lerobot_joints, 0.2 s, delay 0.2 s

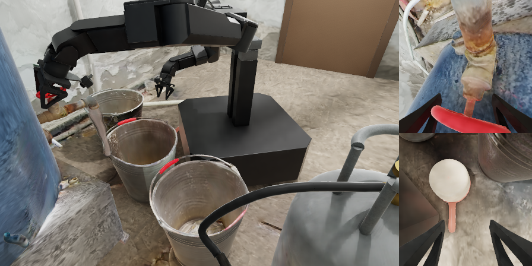R joints 14 43 4 -98 -31 40 47, 390 -304 270, 32 37 -87, 76 -65 0, 59. L joints 110 -46 -118 69 -49 -36 36, 745 403 637, 59 2 -81, -37 90 -25, 65. Torso joints 300. Base. Camera 425 1118 956, -15 -81 -56, -98 19 0
{"right_j1.pos": 14.3, "right_j2.pos": 42.7, "right_j3.pos": 3.8, "right_j4.pos": -98.1, "right_j5.pos": -31.3, "right_j6.pos": 39.8, "right_j7.pos": 46.7, "right_grip.pos": 59, "left_j1.pos": 110.0, "left_j2.pos": -46.4, "left_j3.pos": -117.9, "left_j4.pos": 68.8, "left_j5.pos": -49.1, "left_j6.pos": -36.3, "left_j7.pos": 36.3, "left_grip.pos": 65, "t1.pos": 300.0, "forward.pos": 0.0, "left.pos": 0.0, "turn_left.pos": 0.0}

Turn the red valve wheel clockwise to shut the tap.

{"right_j1.pos": 14.3, "right_j2.pos": 42.7, "right_j3.pos": 3.8, "right_j4.pos": -98.1, "right_j5.pos": -31.3, "right_j6.pos": 39.8, "right_j7.pos": 46.7, "right_grip.pos": 60, "left_j1.pos": 110.4, "left_j2.pos": -47.8, "left_j3.pos": -115.9, "left_j4.pos": 71.0, "left_j5.pos": -50.0, "left_j6.pos": -38.3, "left_j7.pos": 37.0, "left_grip.pos": 64, "t1.pos": 300.0, "forward.pos": 0.0, "left.pos": 0.0, "turn_left.pos": 0.0}
